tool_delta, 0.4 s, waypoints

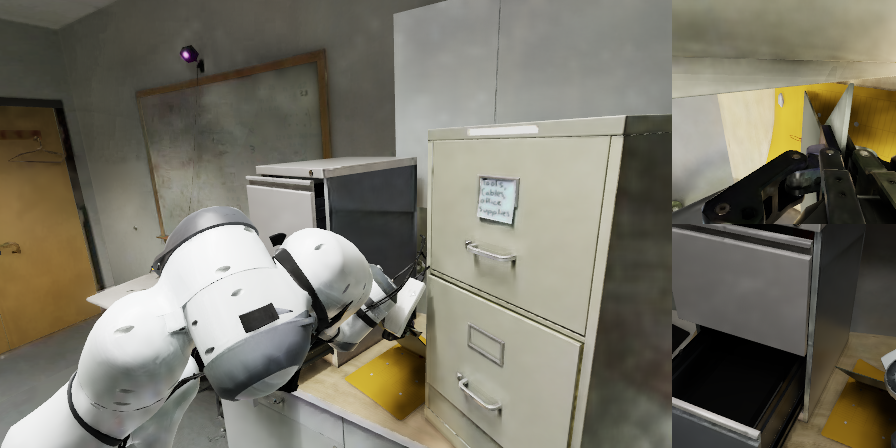R 179 515 845, 57 75 33, -57 66 -49, 2. Camera 760, -1 24 97, 100 5 0

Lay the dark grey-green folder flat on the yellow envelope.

R486508516501494500498
